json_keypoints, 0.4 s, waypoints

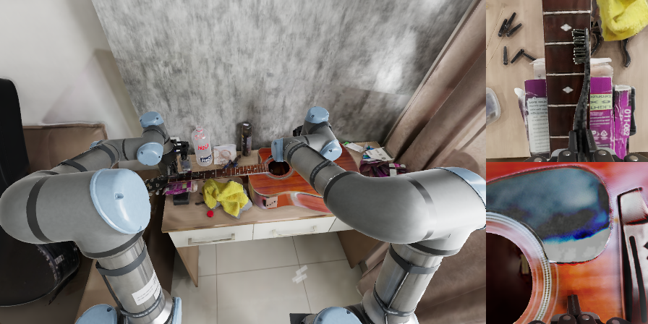R 619 -316 141, 9 1 -100, 3 -100 -1, 0. L 584 237 122, 1 -8 -100, -100 -9 0, 11. Camera -86 -65 930, 68 0 -73, 1 -100 0
{"right": {"points": [607.9, -317.3, 260.0, 618.5, -306.3, 140.6, 619.1, -326.3, 140.5]}, "left": {"points": [582.7, 246.9, 241.7, 568.1, 235.7, 122.1, 599.2, 238.4, 122.1]}}

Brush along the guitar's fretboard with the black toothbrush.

{"right": {"points": [607.8, -317.3, 260.0, 618.4, -306.2, 140.6, 619.0, -326.5, 140.5]}, "left": {"points": [591.9, 229.5, 242.7, 582.5, 218.3, 123.1, 602.6, 220.1, 123.1]}}
